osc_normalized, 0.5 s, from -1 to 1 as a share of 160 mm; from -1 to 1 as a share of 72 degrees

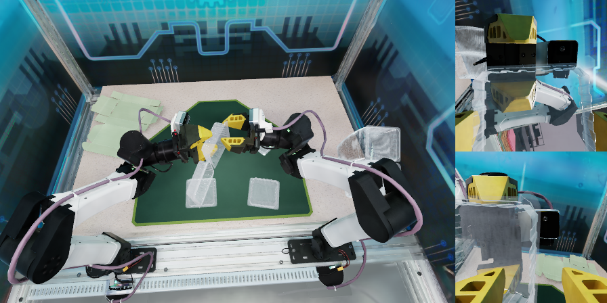R 265 -23 288, 9 99 14, 97 -12 21, 43. L 233 17 290, 10 -98 14, -19 12 97, 83. Camera -136 -6 824, 53 -3 -85, -6 -100 0

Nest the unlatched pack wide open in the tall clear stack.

[0.001, 0.001, 0.002, 0.000, 0.000, 0.000, 1.00, 0.000, 0.000, 0.000, 0.000, -0.007, 0.001, -0.45]
